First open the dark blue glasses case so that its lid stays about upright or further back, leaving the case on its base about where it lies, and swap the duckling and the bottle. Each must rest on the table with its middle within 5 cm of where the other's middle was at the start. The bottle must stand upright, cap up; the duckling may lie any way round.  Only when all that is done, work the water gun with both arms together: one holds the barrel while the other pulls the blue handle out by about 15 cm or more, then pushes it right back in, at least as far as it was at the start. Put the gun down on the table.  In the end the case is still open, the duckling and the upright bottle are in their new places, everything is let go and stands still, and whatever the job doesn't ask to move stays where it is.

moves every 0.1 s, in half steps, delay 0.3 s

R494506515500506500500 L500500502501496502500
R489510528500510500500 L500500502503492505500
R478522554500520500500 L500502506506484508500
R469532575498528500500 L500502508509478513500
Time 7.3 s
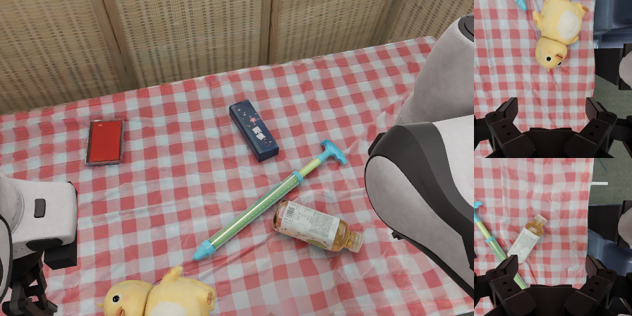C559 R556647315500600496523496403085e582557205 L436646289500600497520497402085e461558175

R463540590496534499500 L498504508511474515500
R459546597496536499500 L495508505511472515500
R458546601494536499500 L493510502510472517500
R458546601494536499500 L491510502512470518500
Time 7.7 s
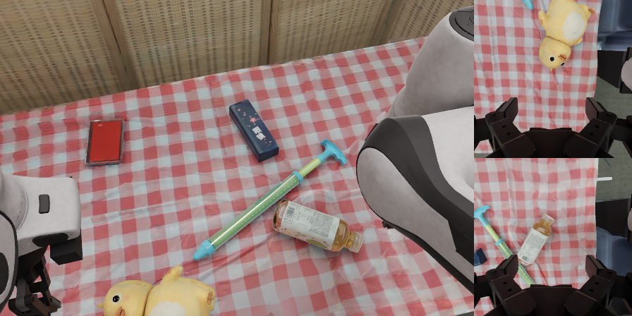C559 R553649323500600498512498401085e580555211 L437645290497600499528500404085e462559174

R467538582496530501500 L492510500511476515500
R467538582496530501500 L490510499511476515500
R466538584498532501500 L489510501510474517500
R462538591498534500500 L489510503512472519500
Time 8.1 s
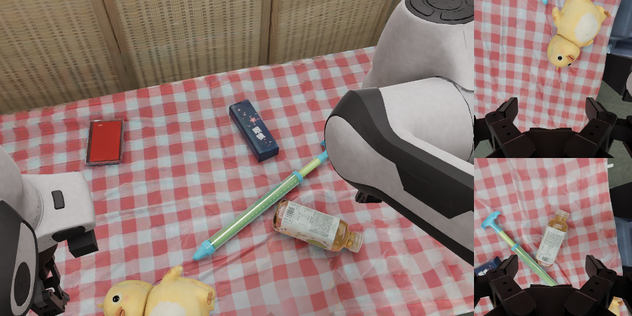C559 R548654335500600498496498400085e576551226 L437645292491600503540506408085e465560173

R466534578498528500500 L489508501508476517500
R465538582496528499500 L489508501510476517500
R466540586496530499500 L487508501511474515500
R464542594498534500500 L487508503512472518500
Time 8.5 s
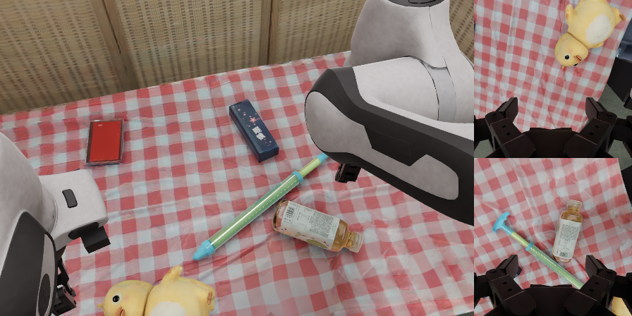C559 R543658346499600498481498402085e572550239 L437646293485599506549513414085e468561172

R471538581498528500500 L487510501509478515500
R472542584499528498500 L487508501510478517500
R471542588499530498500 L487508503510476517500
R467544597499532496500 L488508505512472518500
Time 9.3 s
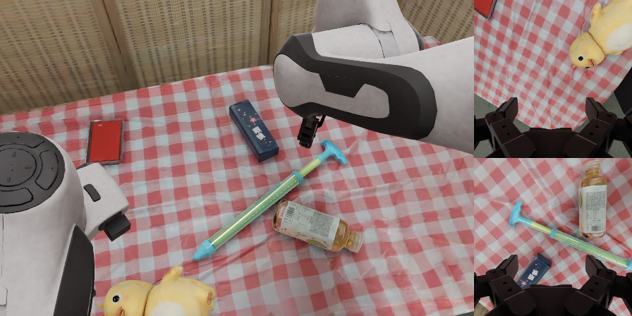C559 R534666367498600498454498411085e568555263 L437646294472596509565526428085e475562172

R467540582501526496500 L487508503510476517500
R466542586500528498500 L487506503510476517500
R465544588499530498500 L487506503510476517500
R465544598499532496500 L486506505512472518500
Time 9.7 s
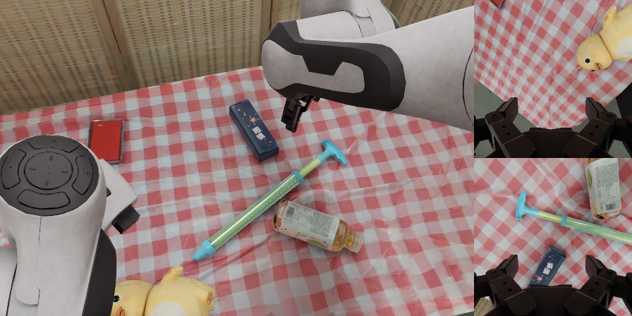C559 R530670377498600499442498419085e565560274 L437646295465593509571533438085e478563173

R472540584499526496500 L486506505511478515500
R472542584497528495500 L486504505511476515500
R472544584497530495500 L486502507511476515500
R469544589495532495500 L487502509512472518500
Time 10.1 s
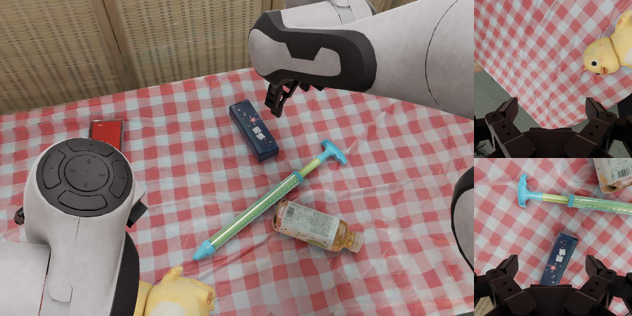C559 R525674388497600501431498428085e563566283 L437647296459591509575540447085e482564174

R474540576495526495500 L487500509511478515500
R475542572495524495500 L489500510509478515500
R477542566495524495500 L489498510509480513500
R480540563495522495500 L491496510507480512500
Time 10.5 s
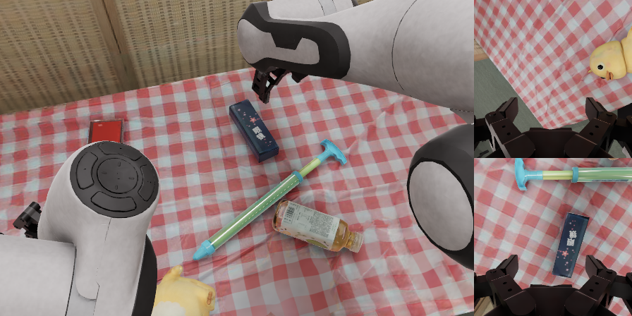C559 R521679399497600501421498439085e559574292 L436648296452588508578546458085e485565176

R482538555497520495500 L491496510507484512500
R484534547497516495500 L492498508506486510500
R486530538495514495500 L492498506504488509500
R491528529495510495500 L492498506504488507500
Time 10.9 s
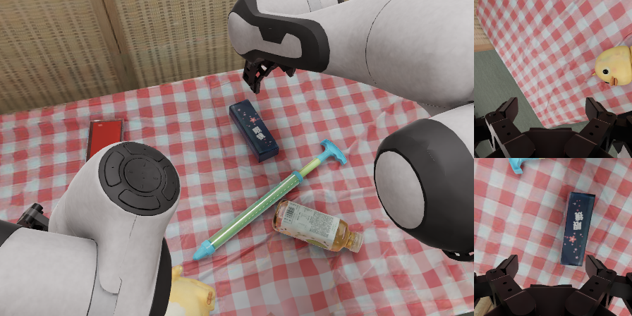C559 R518683407497600501415499447085e556581299 L436648297448585507579551466085e488566178

R493526521495508495500 L490498506502490507500
R496528517497506495500 L492498506502490507500
R497528514497506495500 L493498504502490507500
R497528512497506497500 L493498504500492506500
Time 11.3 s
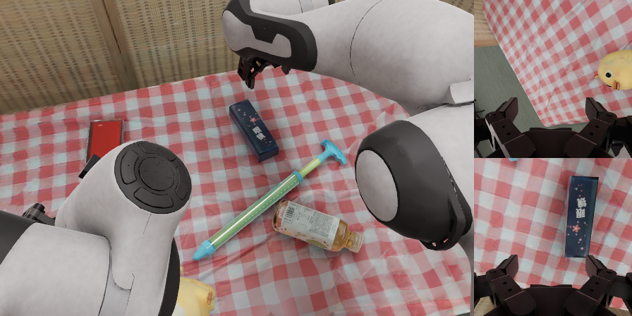C559 R516686412498600501413499451085e555587302 L436648298446584506579553471085e490566179

R499524510497506497500 L493498504500492506500
R500520508497504497500 L493498502499494504500
R500516506 L493498502499494504500
R499512504 L496500501
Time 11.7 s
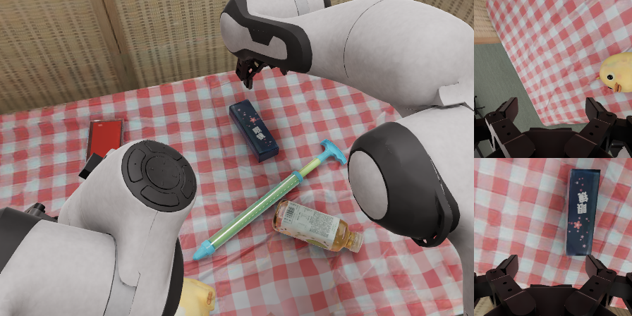C559 R516689413498600501412499453085e554589304 L436648298444583506579555473085e491566179

R500510502
R500510502
R500510500
R500508502
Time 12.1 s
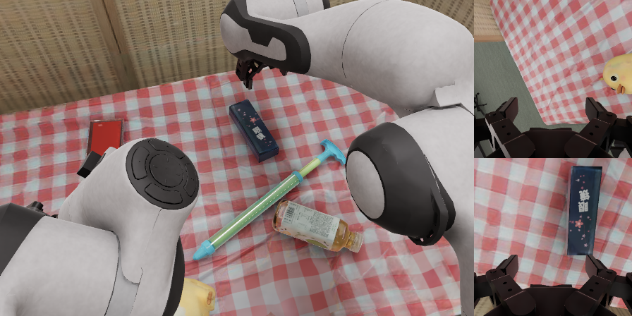C559 R516689414498600501411499454085e554591305 L435647298443582505579557475085e492566180

R500504500
hold
hold
hold
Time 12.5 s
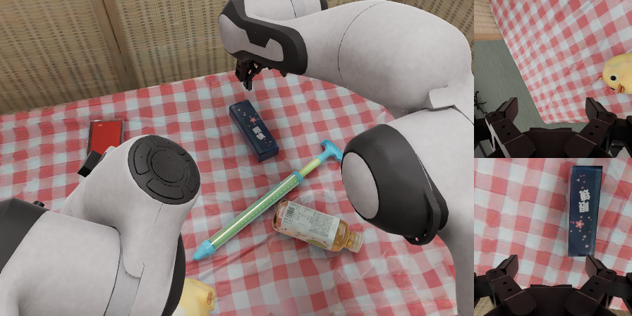C559 R516691414500600500411500454085e553592305 L435648298443582504579556475085e491566181

hold
hold
hold
L500500500e500500500
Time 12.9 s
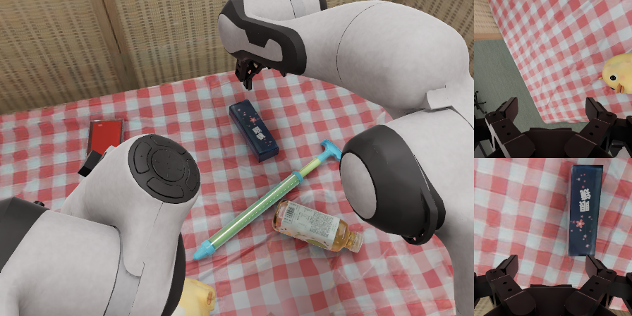C559 R516691414500600500411500454085e553593305 L435648298443582504579556475085e491565181

L500504500498500501500e495496505
L501510502495500505500e488488514
L503518505490500506500e480478528
L508526508488502507500e471468542
L513534514485502509500e458460558
L518540519482502512500e448452573
L523546524482504514500e438448587
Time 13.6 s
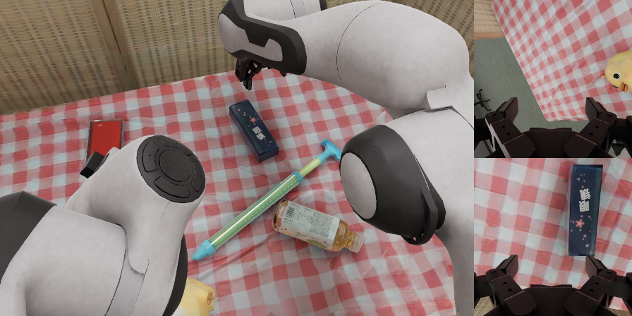C559 R515691414500600500411500454085e553593305 L434649298439580502576559473085e490564184

L529552532482506514500e429448601
L535558540482510514500e419450616
L541562548484512513500e410454628
L549568558488514514500e402462640
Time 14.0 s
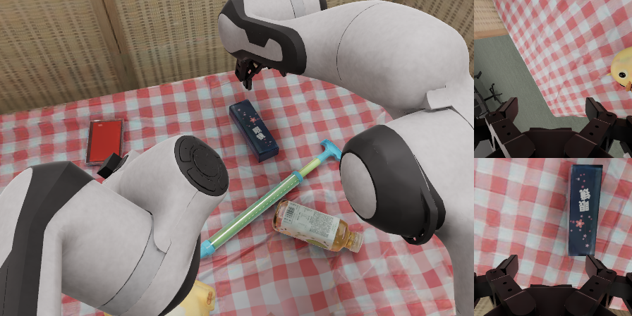C559 R515691414500600500411500454085e553593305 L435653300432573497570564467085e484559193

L557572568493516511500e397472651
L567578577499520510500e393486660
L577584586505522505500e389500670
L590588593510524502500e389516676
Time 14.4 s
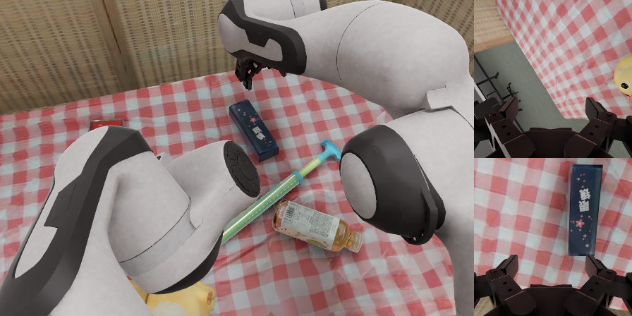C559 R515691414500600500411500454085e553593305 L439659308424565499559569459085e474554208

L603594599515524498500e390536680
L614598603523522491500e393554685
L625600608529520483500e393574683
L633600610534518473500e397592678
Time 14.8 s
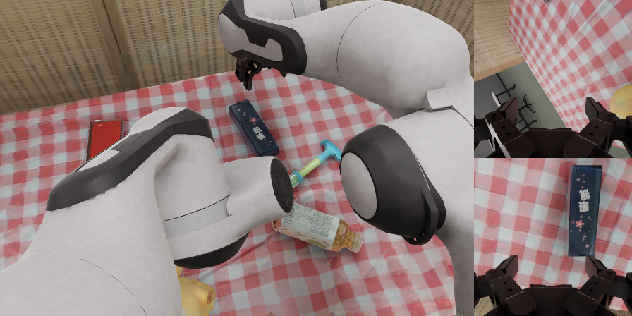C559 R516691414500600500411500454085e553592305 L449667322421559515549576457085e461554229

L642598608536514466500e402610673
L649596604539510460500e408626664
L653592597540506455500e417642654
L654586591542500449500e426656644
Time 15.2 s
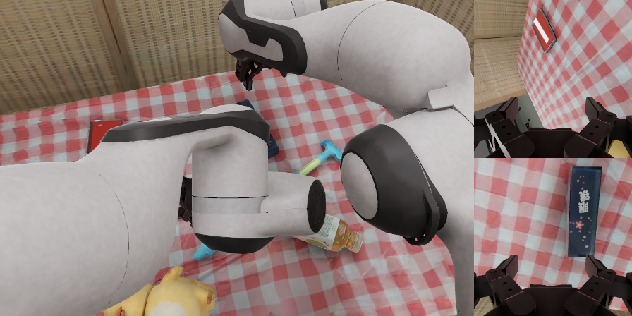C559 R516690413500600500411500454085e553592305 L466677339428559537549581467085e448562250

L654582585541496444500e438666631
L649576579540490442500e449674617
L640570573538486442500e461678604
L628566564536482441500e471680588
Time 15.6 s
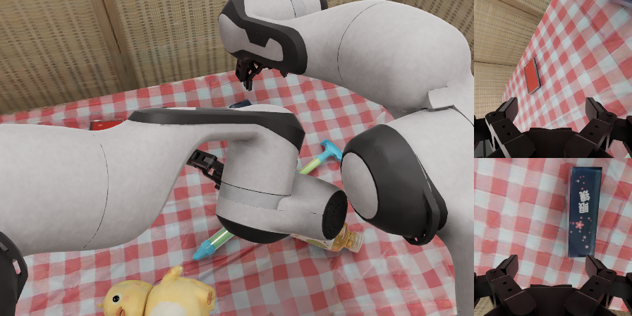C559 R516690413500600500411500454085e553592305 L486685355443560556566574487085e438579269

L618562557534480441500e479680573
L603560549531476442500e487676559
L590556544529474443500e496670547
L579554537524474448500e503660536
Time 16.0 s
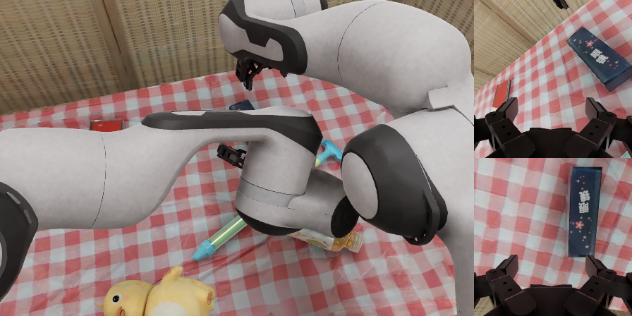C559 R516690413500600500411500454085e553592305 L502690368456558568584553509085e432600281

L571552529521474452500e510650525
L562550522517476457500e514636518
L556546514516478463500e518622511
L549540509512482468500e519604507
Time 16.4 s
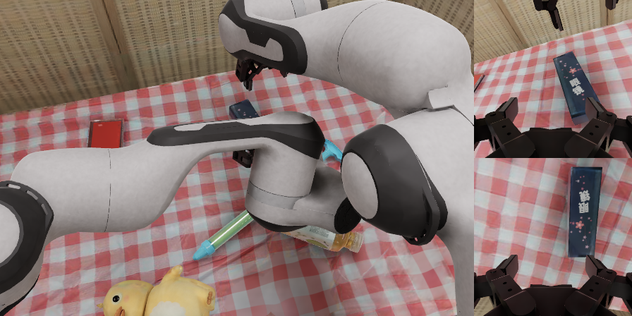C559 R516690413500600500411500454085e553592305 L509695377461556573592525530085e430620286

L547534504509486473500e520588503
L544526497505490481500e520568501
L543518492502496486500e520548501
L544510491500502492500e518532503
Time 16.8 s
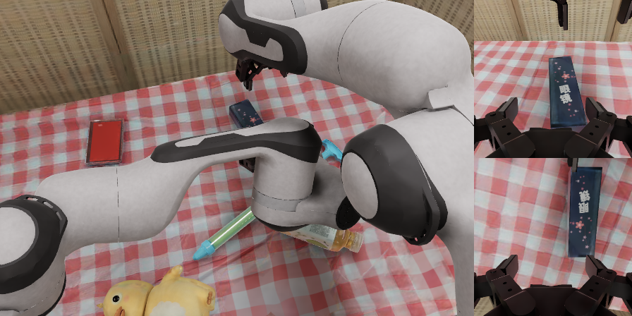C559 R516690413500600500411500454085e553592305 L511701381461555574590506544085e430634288

L544504489499506496500
L543500486498506500500
L543498486498508500500
L543498486498508500500
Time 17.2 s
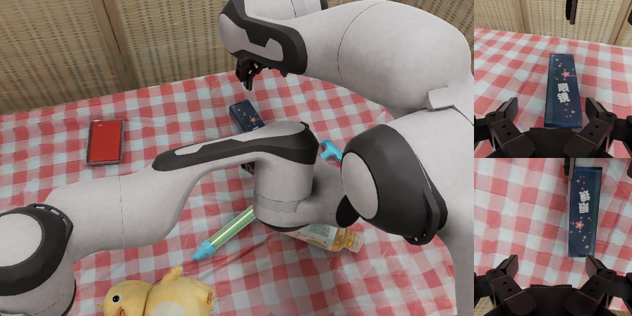C559 R516690413500600500411500454085e553592305 L511703382460555573588500548085e431640288

L538498487498508501500
L525500490498506501500
L510500494
L498500500
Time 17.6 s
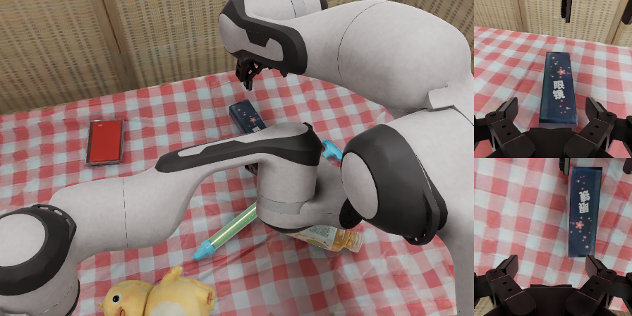C559 R516690413500600500411500454085e553592305 L515703381462556574588499547085e432640288

L493500502
L493500502
L494500500
L496500501
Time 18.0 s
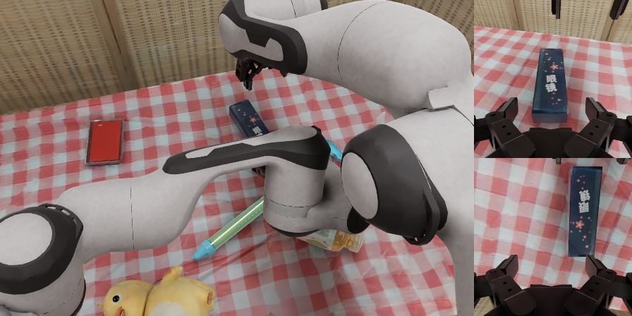C559 R516690413500600500411500454085e553592305 L517703380462556574589500545085e433641288

hold
hold
hold
hold
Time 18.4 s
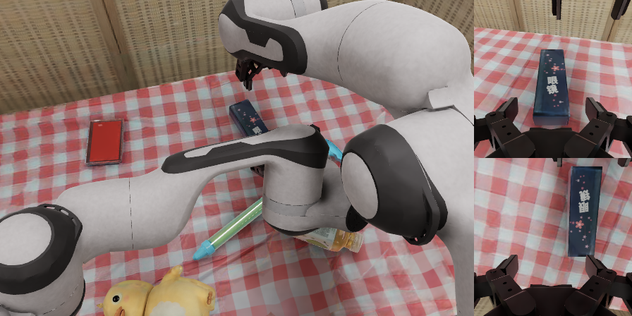C559 R516690413500600500411500454085e553592305 L516703381462556574589500546085e433641288

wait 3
R487514495 L502512500
R474528487 L500526502
R456548476 L499534504e513474505
R444564467 L499540506e516462508
R444564467 L498536508
R450568471 L495526513
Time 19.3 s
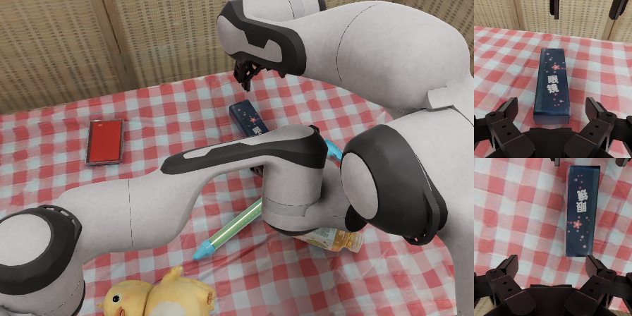C559 R513692412499600500412499453085e552593305 L516705380462556574589500545085e433642288

R457570475 L498516516
R473566485501504496500 L500510516e530444512
R487564493501506496500 L502506517e532442512
R498544501501506496500 L500500515
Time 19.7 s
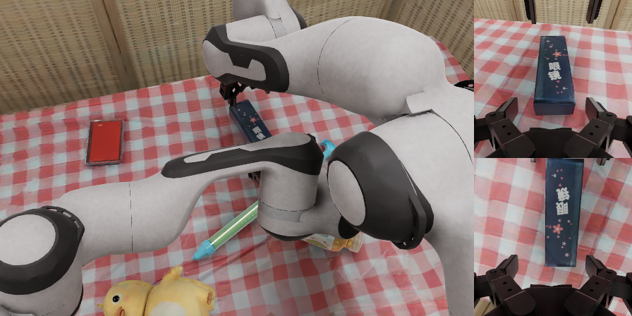C559 R505702407498600499412498452085e549595305 L515711379464557573590501544085e433642288

R503526505503504497500 L500490516506496501500
R502510507 L500488516504496501500
R502500507 L498490516
R502498507501504496460 L498492514504496499460
